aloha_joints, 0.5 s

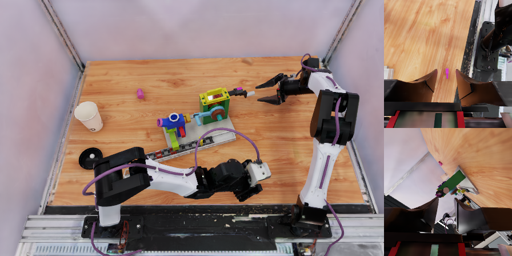R joints -10 131 101 -44 -62 50, 471 -221 122, 27 85 -45, -63 -20 -75, 41. L joints -75 107 54 23 0 1, 126 -166 72, 22 -84 -50, -97 -25 -1, 50. Camera -179 3 955, 51 4 -86, 1 -100 -4
[-1.311, 1.860, 0.949, 0.396, -0.002, 0.024, 0.59, -0.173, 2.291, 1.766, -0.767, -1.088, 0.879, 0.48]

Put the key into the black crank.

[-1.321, 1.893, 0.946, 0.432, -0.014, 0.015, 0.59, -0.173, 2.291, 1.766, -0.767, -1.088, 0.879, 0.48]
